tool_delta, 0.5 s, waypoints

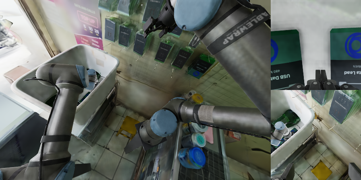R 129 227 515, -20 88 43, 92 2 40, 88. L -275 1019 668, 0 100 -1, 41 0 91, 3. Camera 663, 15 80 59, 98 -19 0

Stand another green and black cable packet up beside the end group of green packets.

L498500503500500500501
